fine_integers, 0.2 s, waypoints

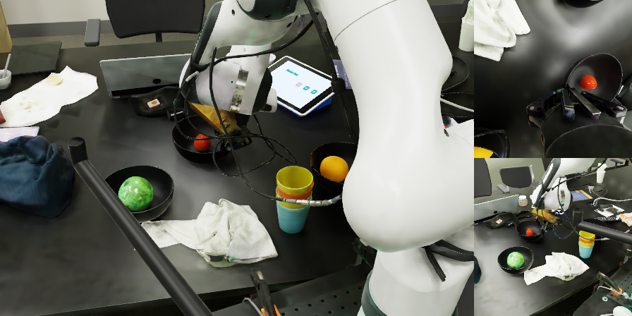R 669 44 59, 23 11 -97, 87 42 26, 2. Camera -334 364 824, 75 -26 -60, -32 -95 1
66868,4421,5860,15816,25292,3258,236

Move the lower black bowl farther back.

66497,4512,5869,15886,25383,3236,3163
